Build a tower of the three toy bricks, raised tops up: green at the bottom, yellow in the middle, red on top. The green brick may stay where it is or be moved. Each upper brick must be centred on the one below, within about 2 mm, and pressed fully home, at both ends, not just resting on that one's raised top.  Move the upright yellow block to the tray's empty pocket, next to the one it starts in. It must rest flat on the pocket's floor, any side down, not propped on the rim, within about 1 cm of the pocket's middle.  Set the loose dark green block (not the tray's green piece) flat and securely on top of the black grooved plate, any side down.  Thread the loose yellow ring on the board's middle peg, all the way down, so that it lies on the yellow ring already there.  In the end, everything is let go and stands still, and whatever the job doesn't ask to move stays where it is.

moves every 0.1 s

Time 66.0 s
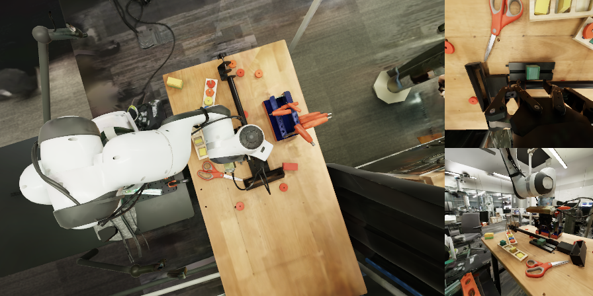C587 R520752264502600500475500597057e426618241

R544494481500507502495
R548502481500507503494
R550508481500507503495
R552510483500508504500
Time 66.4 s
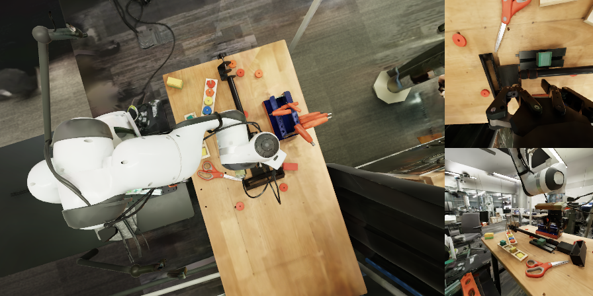C587 R530749258503600499480501598052e430619241

R553510484501508504500
R553510485501508504500
R554510486502508503500
R553510486502508503500
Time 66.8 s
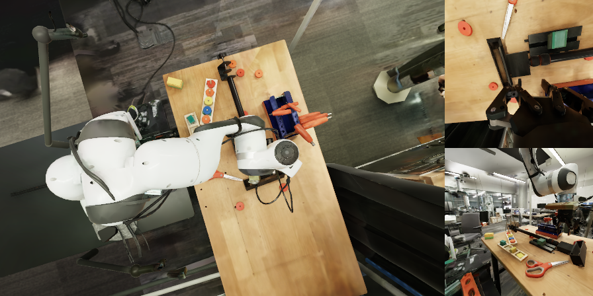C587 R543749251503600498488503599052e439624241

R553510487503508503500
R553511487503508503500
R540511492503506503500
R537512493503506503500
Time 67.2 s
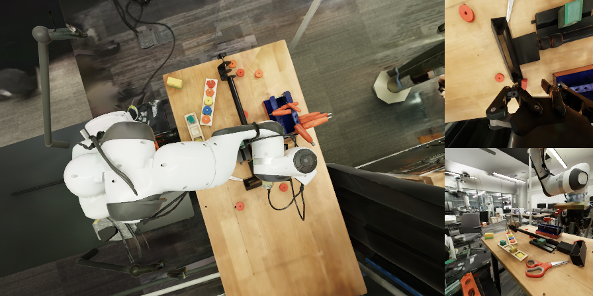C587 R557749245503600498495503600052e448631241

R534512495503505504500
R533511496503505504500
R527511498503504503500
R523515499503503503500
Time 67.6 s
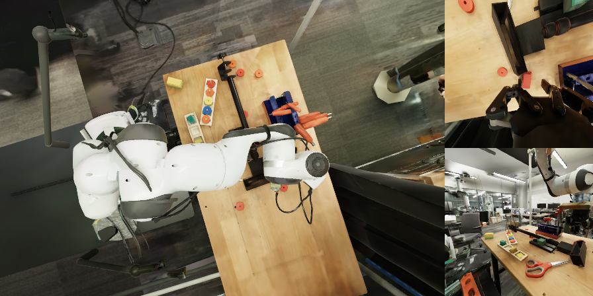C587 R564749243502600497499503600052e452635241

R518518501503502503500
R515520501503501503500
R514519502503501503500
R512518502504501503500
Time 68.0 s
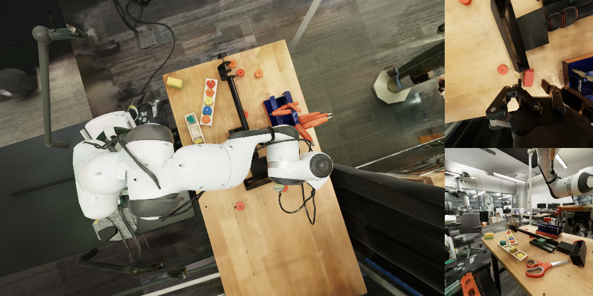C587 R568752241502600497500503600052e456639241

R512517502504501503500
R511517502504501503500
R510516502504501503500
R508514503504500503500
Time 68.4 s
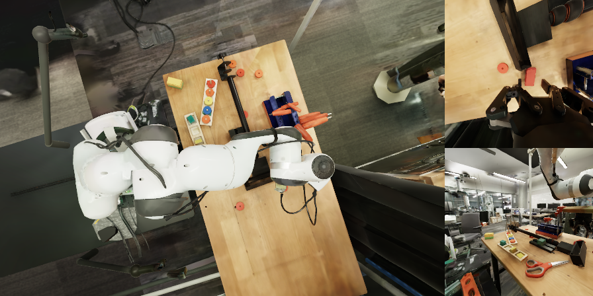C587 R570754240502600497501503600052e458641241

R506512504504500503500
R505511505504500503500
R504510506504500503500
R503510505504500503500
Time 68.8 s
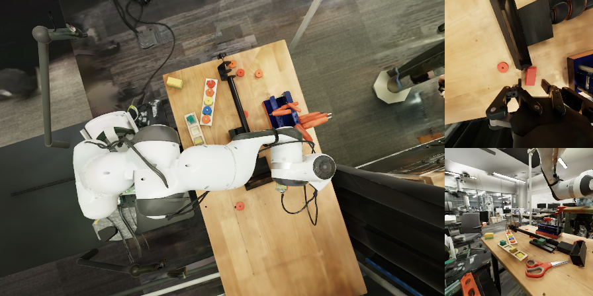C587 R570754240502600497501503600052e458642241

R503510505504500503500
R503509504503500502500
R503507503
R502504503
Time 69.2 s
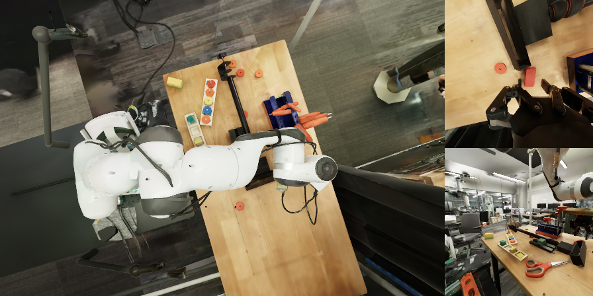C587 R571757241499600499503501600052e460644241

R501501502
R500498501
R499497500
R498498500
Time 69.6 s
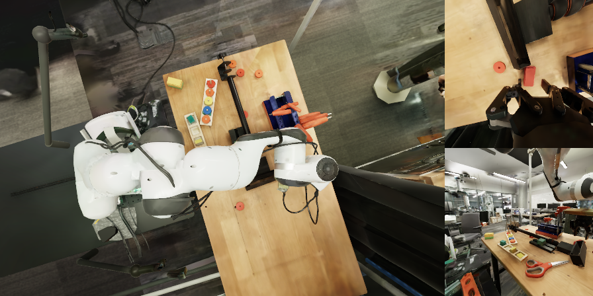C587 R572757242499600500502500600052e461645241

R498499500
R498499500
R498499500
R498499500
R498499500
R498499500
R500509500500501500500
R503519500500503500500
R503526500
R504531500
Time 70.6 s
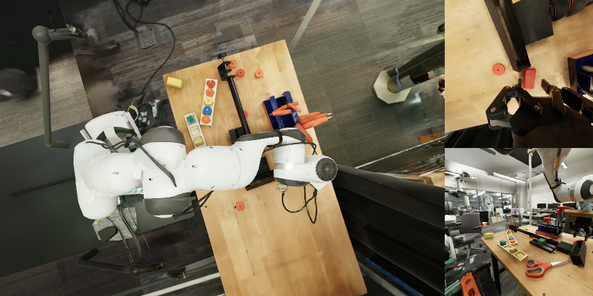C587 R571760242498600500502500600052e461646241

R507528500
R509522500500502497500
R511514500500502497500
R511509500500502497500
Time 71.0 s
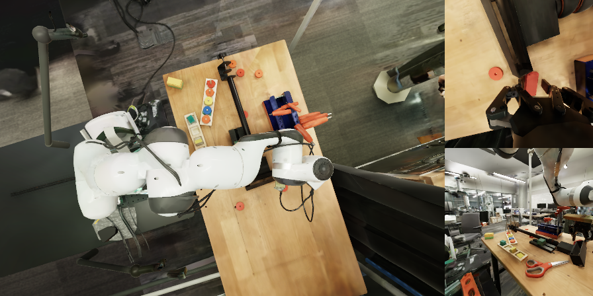C587 R570766242496600500503500600052e463648241

R511505500500502497500
R511505500500502496500
R511505500500502496460
R511505500500502497460
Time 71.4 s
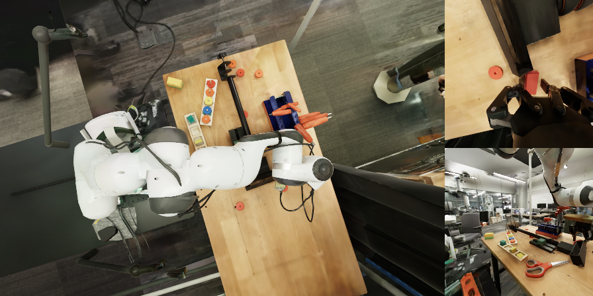C587 R571766242498600500503500600044e463649241

R508505500499502498460
R506504500499502498460
R505503500499501499468
R503503500499501499468
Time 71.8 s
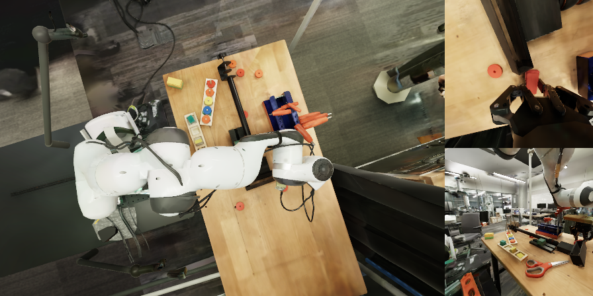C587 R572766242499600500503500600032e464649241

R503503500499501499468
R502503500
R501503500
R501503500
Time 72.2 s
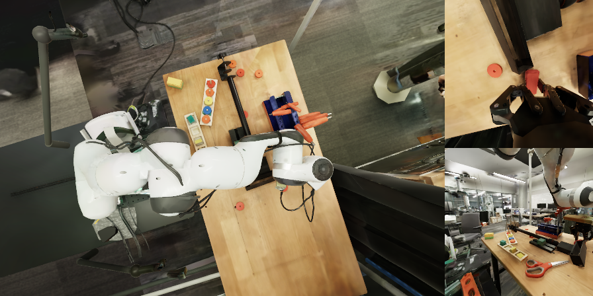C587 R572766242500600500504500600032e464649241

R500503500
R500491500
R500479500
R500464500
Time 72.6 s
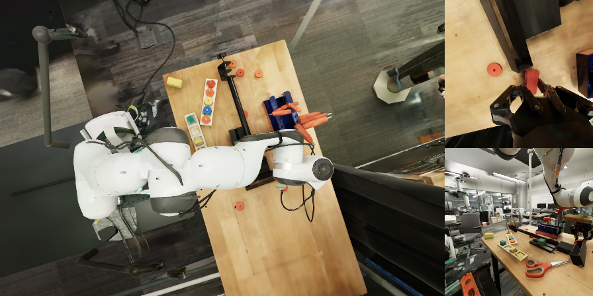C587 R574765242501600500505499600032e463649241

R498451500
R487444500
R477442501499500503490
R461454504499500504490
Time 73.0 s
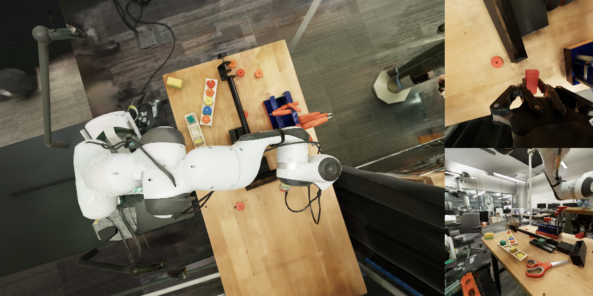C587 R576753243503600501505498600032e460645241

R447468507498501504490
R436481509498501505490
R431487510498501504490
R432489510498501502490
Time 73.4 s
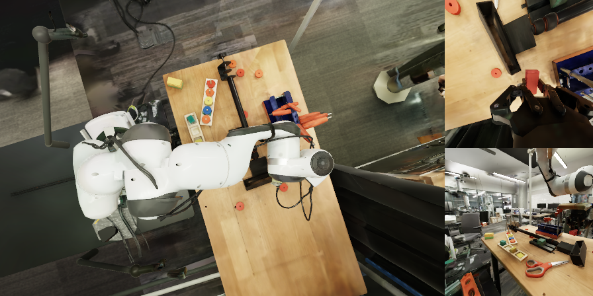C587 R564750248500600501506499600032e453636242

R433489509
R433489510498502500490
R433488510
R434488511
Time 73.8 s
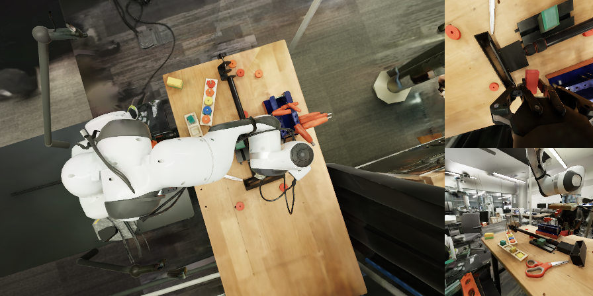C587 R550750253500600501508499600032e444628243

R434488511499501500490
R436488512
R437489513499502500490
R438489514
